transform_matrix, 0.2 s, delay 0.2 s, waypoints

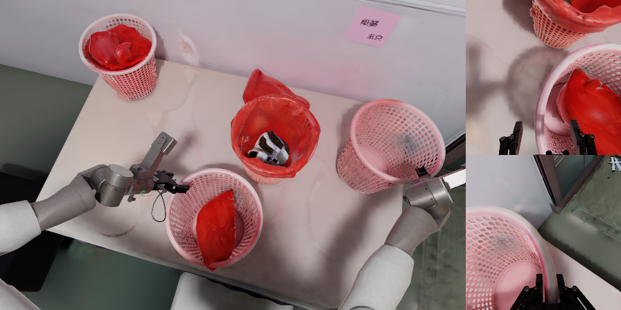R 625 -482 301, 57 -35 -74, -74 -60 -28, 18. L 421 250 305, 41 -36 -84, -40 -89 19, 64. Camera 153 9 1256, 38 10 -92, 25 -97 0
right matrix: 0.349 -0.744 0.570 0.625 -0.714 -0.604 -0.353 -0.482 0.607 -0.284 -0.743 0.301; gripper: 0.018
left matrix: 0.821 -0.402 0.405 0.421 -0.258 -0.895 -0.364 0.250 0.509 0.194 -0.838 0.305; gripper: 0.064

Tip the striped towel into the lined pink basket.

right matrix: 0.338 -0.742 0.579 0.628 -0.722 -0.599 -0.346 -0.481 0.604 -0.301 -0.738 0.304; gripper: 0.000
left matrix: 0.822 -0.401 0.405 0.420 -0.258 -0.895 -0.364 0.251 0.508 0.194 -0.839 0.305; gripper: 0.065
